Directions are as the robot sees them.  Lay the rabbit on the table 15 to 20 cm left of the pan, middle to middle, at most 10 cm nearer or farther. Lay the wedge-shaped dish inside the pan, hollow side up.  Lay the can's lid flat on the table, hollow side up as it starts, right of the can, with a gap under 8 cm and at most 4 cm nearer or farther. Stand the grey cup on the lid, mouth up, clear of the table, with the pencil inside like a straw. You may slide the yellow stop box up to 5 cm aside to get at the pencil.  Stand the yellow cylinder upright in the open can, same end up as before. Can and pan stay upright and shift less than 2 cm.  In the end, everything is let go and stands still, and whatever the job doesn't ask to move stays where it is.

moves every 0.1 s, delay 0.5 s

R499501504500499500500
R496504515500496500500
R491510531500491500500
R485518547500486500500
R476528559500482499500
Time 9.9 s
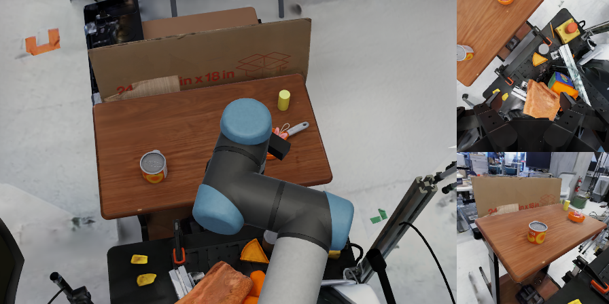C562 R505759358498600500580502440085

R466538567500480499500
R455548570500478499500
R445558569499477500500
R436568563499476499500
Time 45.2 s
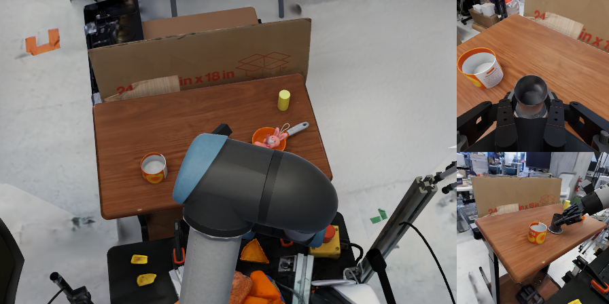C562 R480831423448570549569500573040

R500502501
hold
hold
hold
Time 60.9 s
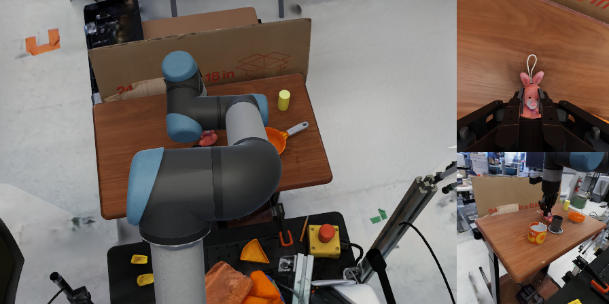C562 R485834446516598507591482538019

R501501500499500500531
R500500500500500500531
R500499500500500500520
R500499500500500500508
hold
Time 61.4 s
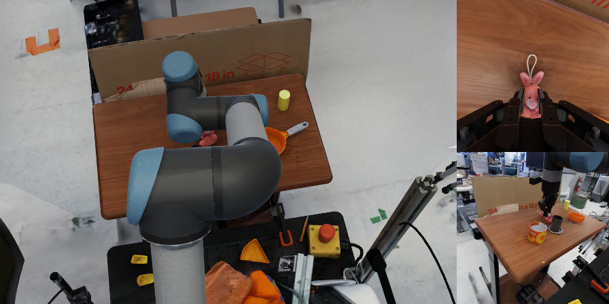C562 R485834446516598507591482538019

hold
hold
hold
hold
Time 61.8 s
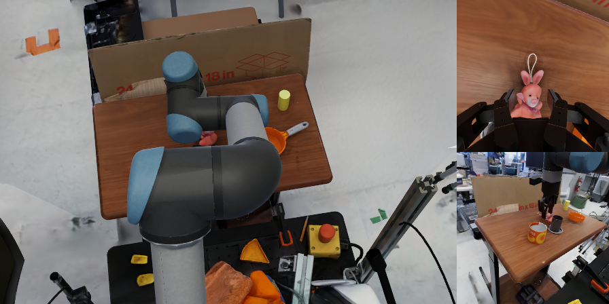C562 R485834446516598506591483538049

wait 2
R500494500
R500489500
R501481500
R502476501
R503480502
R504487503
R504496503
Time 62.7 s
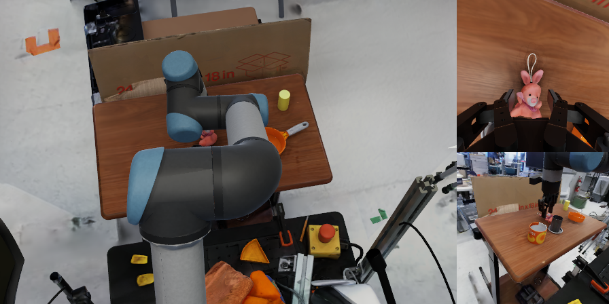C562 R485833446516598506591483538050

R502497502
hold
hold
hold
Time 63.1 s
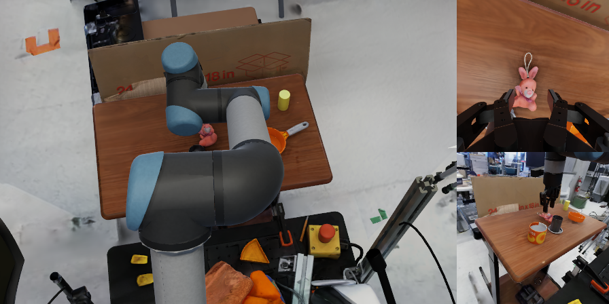C562 R486826446516598506591483538050

R513499510499500501500
R549497531497500504500
R594495553495500508500
R627493560494500511500
R629493548495500512500
R597496528497500509500
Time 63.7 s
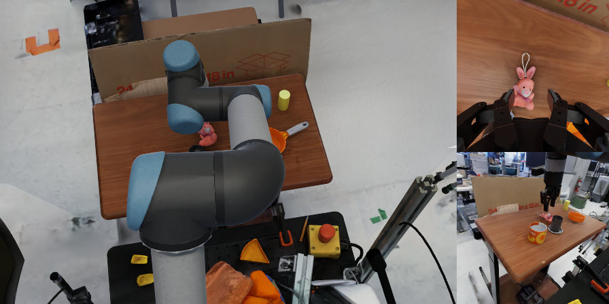C562 R487825447516599506591483538050

R547500511499500504500
R512503502
R499504499
R499504499
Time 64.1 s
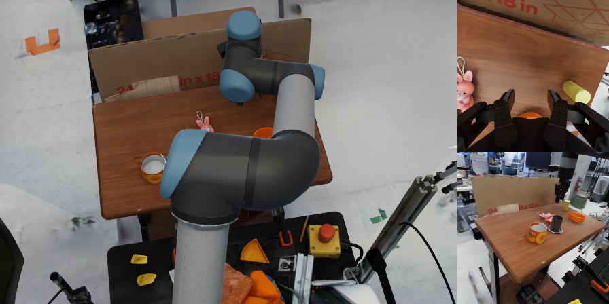C562 R527822465504600501592496539050

R499504499
R500502500
hold
hold
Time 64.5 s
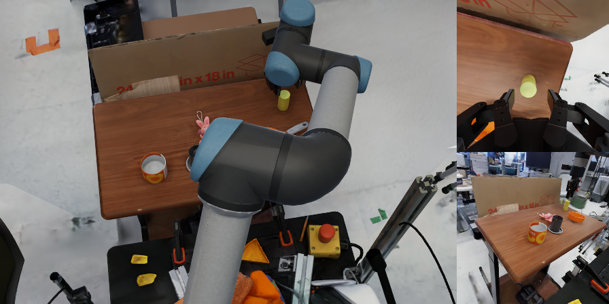C562 R539821467500600500592500539050

hold
R499503499500500500494
R499506499500500500494
R499507499500500500495
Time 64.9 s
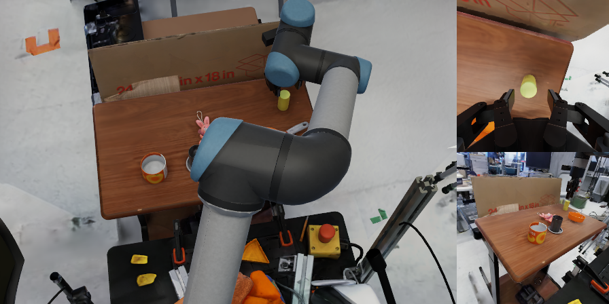C562 R539822467500600500592500539050

R499506500
R498506500
R498506500
R498505499
R499504499
R499504499
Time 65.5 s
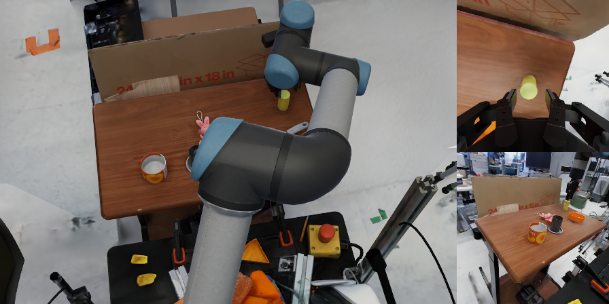C562 R539824467500600500592500539044

R499504500
R499504499
R498504499
R498503499
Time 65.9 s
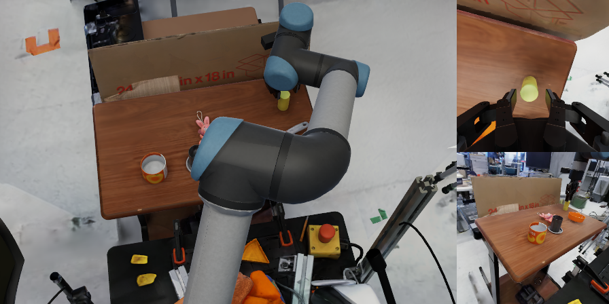C562 R539825467500600500592500539044

R499503500
R499503500
R499504500
R499503500
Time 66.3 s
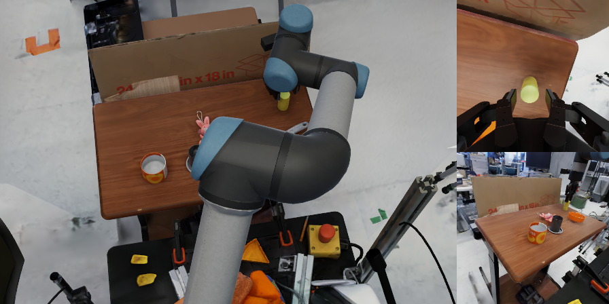C562 R539826467500600500592500539044

R499503499
R499502499
R499503500
hold
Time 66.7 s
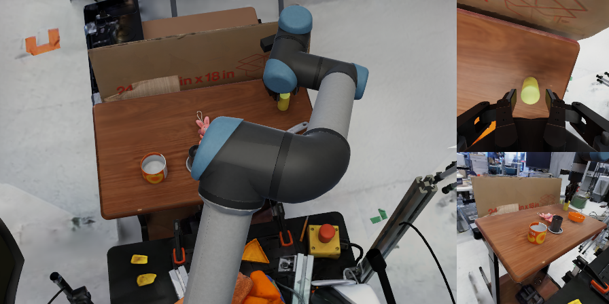C562 R538827467500600500592500539044

hold
hold
hold
hold
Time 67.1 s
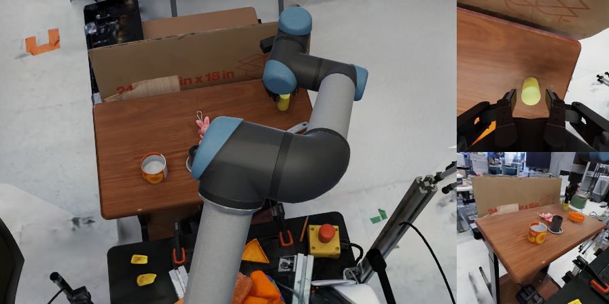C562 R538828467500600500592500539044

R500499500500500500481
R500499500500500500481
R500499500500500500483
hold
R500499500500500500484
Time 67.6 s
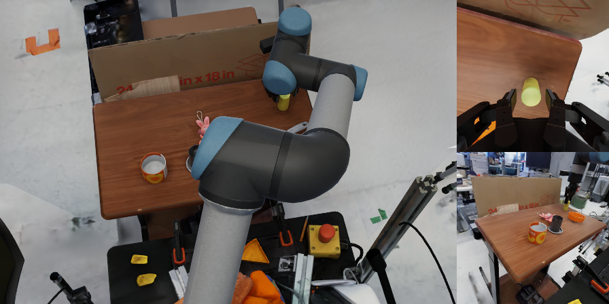C562 R538829467500600500592500539044

R500499500500500500484
R500499500500500500484
hold
hold
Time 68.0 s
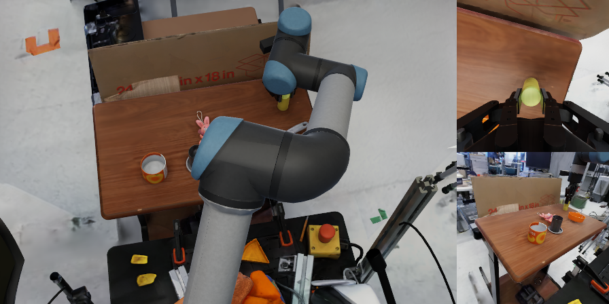C562 R538829467500600500592500539027

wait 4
R500494500
R500488500
R498483499
R495482497
R490483494
R486485491
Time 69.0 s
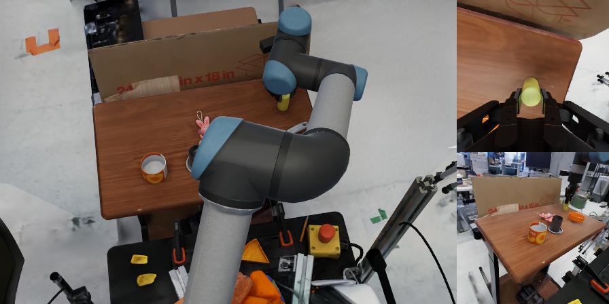C562 R538828467500600500592500539027

R489491493
R495496496
hold
hold
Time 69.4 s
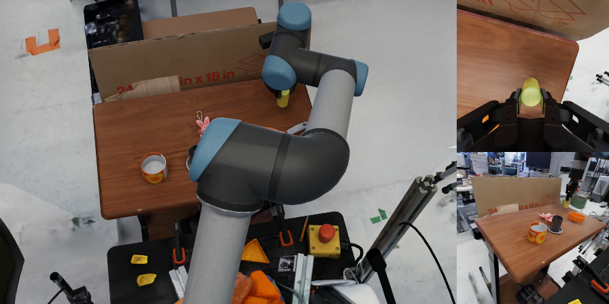C562 R536822466500600500592500539027

hold
hold
R479497493500499500490
R425489475500495500490
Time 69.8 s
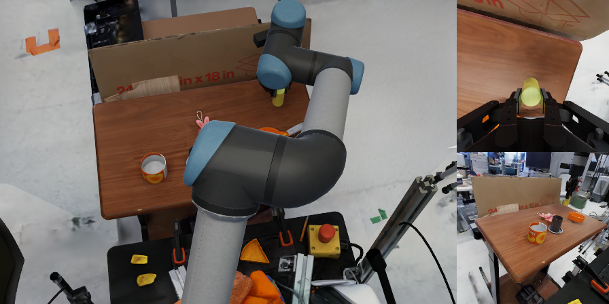C562 R534820464500600500592500539027

R361480443500489500490
R390485453500491500490
R381484431500490500490
R376485410500489500490
R394486419500490500490
R424490428501492500490
R452495448501495500490
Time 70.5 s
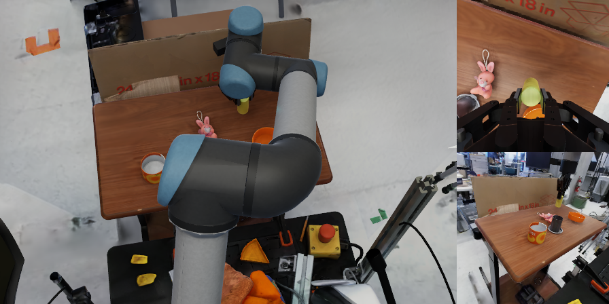C562 R497815450500600500588500548027

R460496457500496500490
R491499491
hold
hold
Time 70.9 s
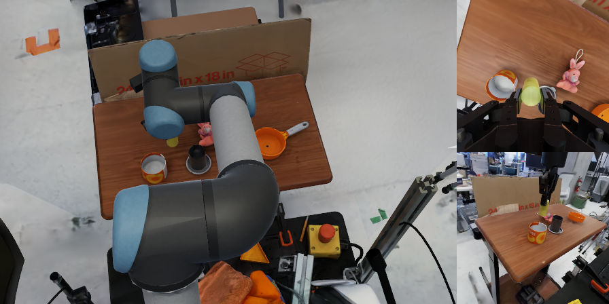C562 R463811427500600499582500557027

hold
hold
R500507501
R500512501
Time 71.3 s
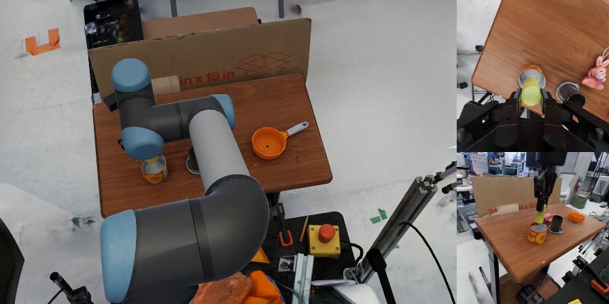C562 R452809416501600499580500560027

R500516501
R501515500
R501514500
R501513499
R501512500
R501511499
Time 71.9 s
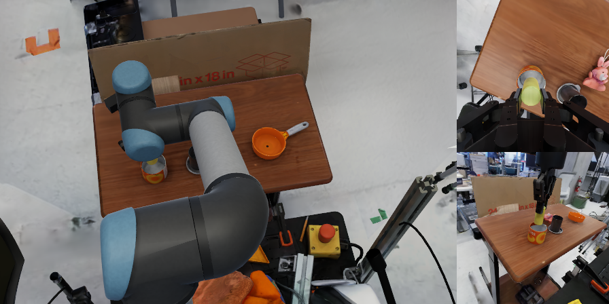C562 R452812416500600500580500560027

R501510500
R501509499
R501509500
R501508499
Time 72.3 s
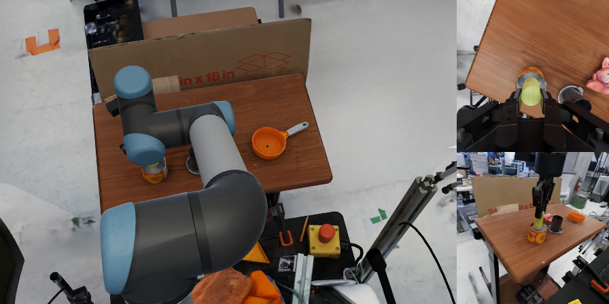C562 R452816416500600500580500560027

R501508499
R501507499
R501507500
R501506500
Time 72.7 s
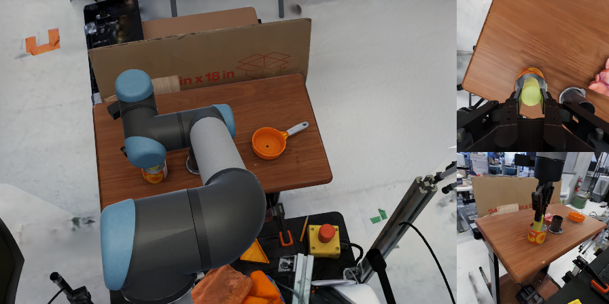C562 R452819416500600500580500560027

R501505499
R501505499
R501505499
R500505500
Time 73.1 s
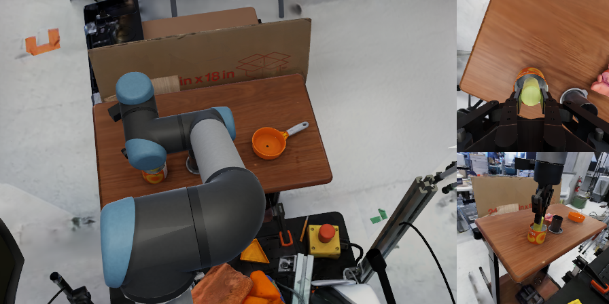C562 R452821416500600500580500560027

R500505500
R501505500
R501505500
R501505499
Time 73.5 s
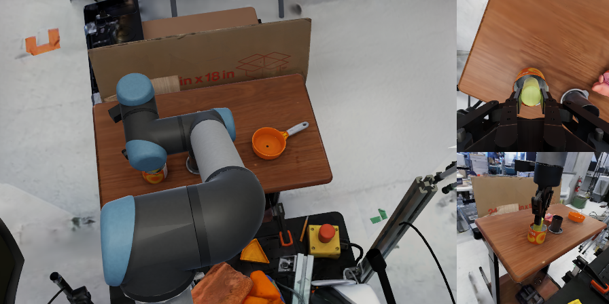C562 R452822416500600500580500560027

R500505499
R500505499
R500505500
R500505500
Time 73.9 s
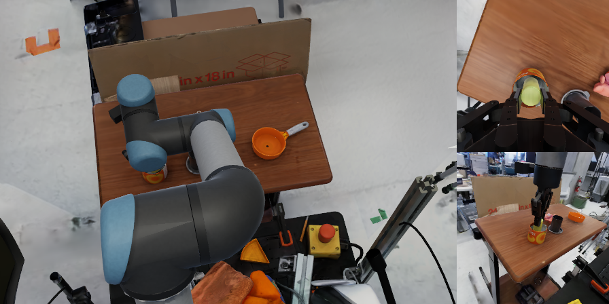C562 R452823416500600500580500560027

R500504499
R500502499
hold
hold
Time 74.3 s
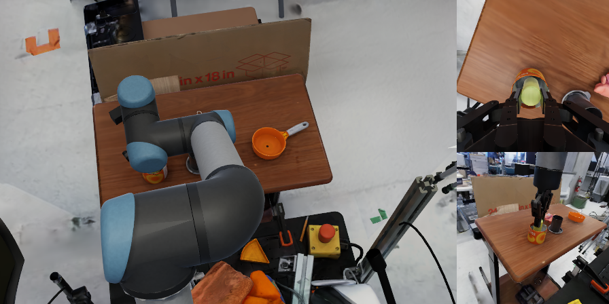C562 R452824416500600500580500560027

hold
R500501500500500501515
R500501500500500501515
R500501500500500500515
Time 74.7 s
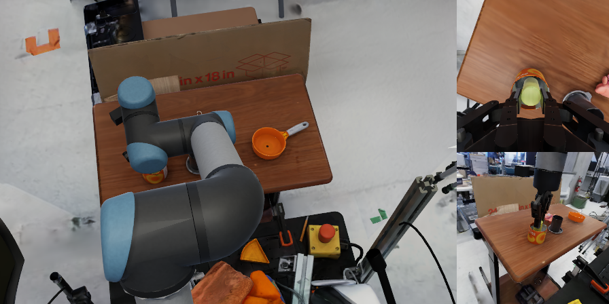C562 R452825416501600500580500560027

R501500500500500500506
hold
hold
hold
hold
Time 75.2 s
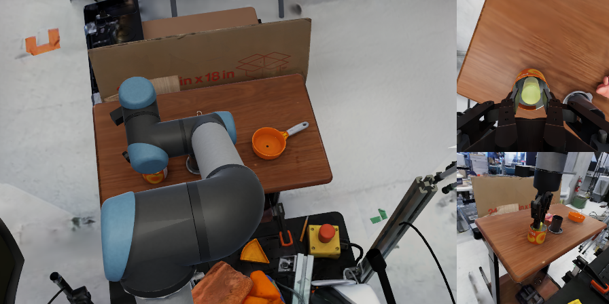C562 R452825416500600500580500560042

hold
hold
hold
R500494500
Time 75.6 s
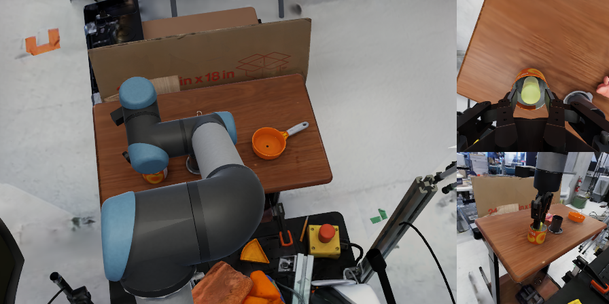C562 R453825416500600499580501560042

R500489500
R500482500
R501480500
R503484499
R504490498
R503495498
R502498499
hold
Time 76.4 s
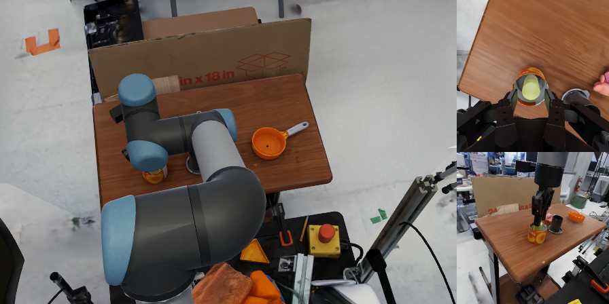C562 R453820416500600500580501560042

hold
hold
hold
R508501498
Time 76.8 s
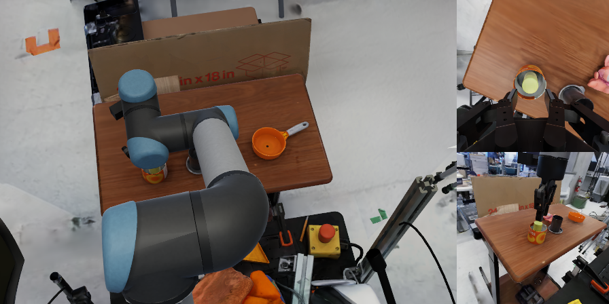C562 R453817416500600500580500560042

R530504493500501499500
R560508485500503500500
R586512474500505500500
R600515461500507500500
R603517446501507500500
R597518433501508500500
R584519425501507500500
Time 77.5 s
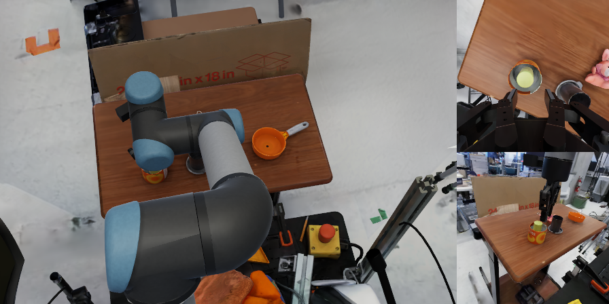C562 R463819413500600500581500559042

R566519425500507500500
R548517432500506500500
R531513445500505500500
R517508465501503500500
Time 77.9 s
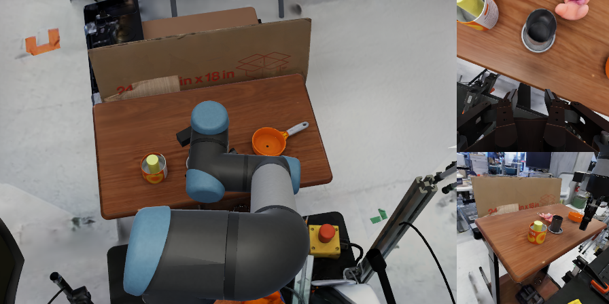C562 R499825393500600500586500551042

R507503485
R502500497
hold
hold
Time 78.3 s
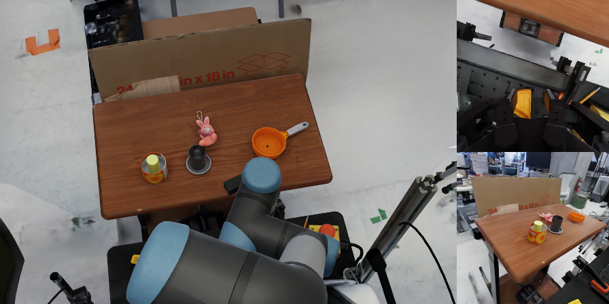C562 R518832366500600499590501544042

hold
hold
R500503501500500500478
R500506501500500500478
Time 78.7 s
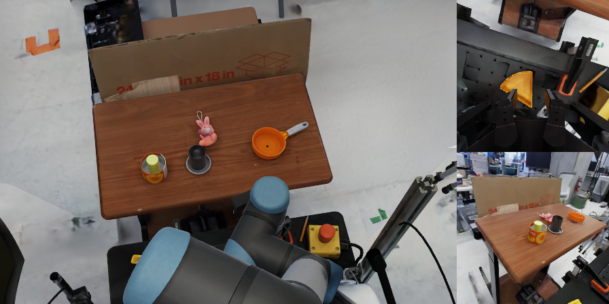C562 R519832362500600500590500543042

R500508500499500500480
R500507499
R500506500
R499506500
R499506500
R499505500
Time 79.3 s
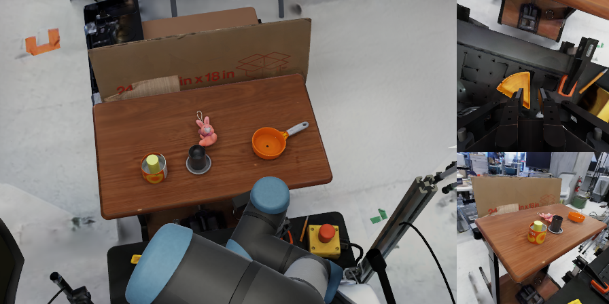C562 R520834362500600500590500543019

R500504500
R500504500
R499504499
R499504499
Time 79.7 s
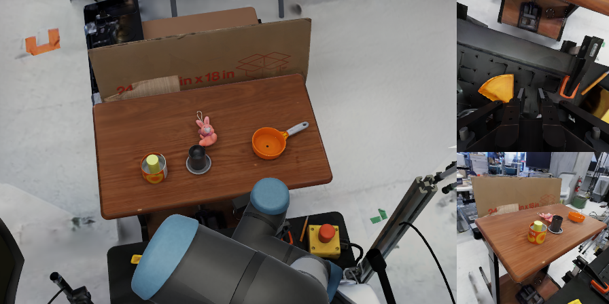C562 R520836362500600500590500543019

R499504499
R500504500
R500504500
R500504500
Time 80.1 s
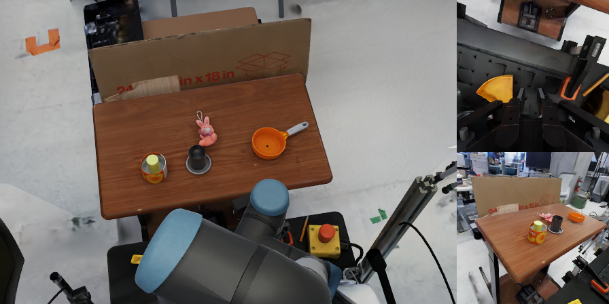C562 R520837362500600500590500543019

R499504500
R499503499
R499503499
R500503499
